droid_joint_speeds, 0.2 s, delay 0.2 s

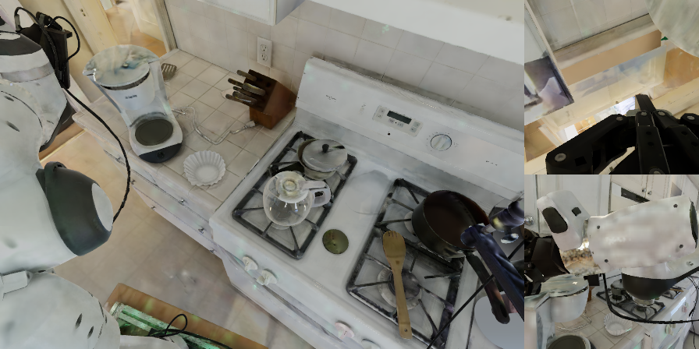R joints 18 14 30 -91 -88 149 20, 622 524 393, 92 27 -29, -36 26 -90, 0. Camera 133 -242 779, 52 19 -83, 35 -94 0

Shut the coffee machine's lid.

[0.00, 0.00, 0.00, 0.00, 0.00, 0.00, 0.00, 1.00]
